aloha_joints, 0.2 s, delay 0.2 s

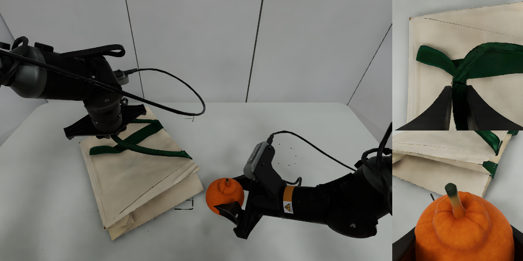R joints 22 111 -22 -41 -53 6, 259 -67 69, 39 75 -54, 87 -50 -6, 66. L joints -28 106 -67 39 48 -85, 387 206 141, 42 28 -86, 51 -86 -3, 13. Camera 15 -12 496, 73 2 -69, 2 -100 -1
[-0.493, 1.848, -1.161, 0.681, 0.836, -1.487, 0.13, 0.377, 1.931, -0.383, -0.708, -0.929, 0.107, 0.66]

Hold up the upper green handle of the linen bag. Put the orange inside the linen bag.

[-0.540, 1.783, -1.335, 0.630, 1.024, -1.371, 0.07, 0.124, 2.025, -0.662, -1.211, -0.930, 0.322, 0.61]
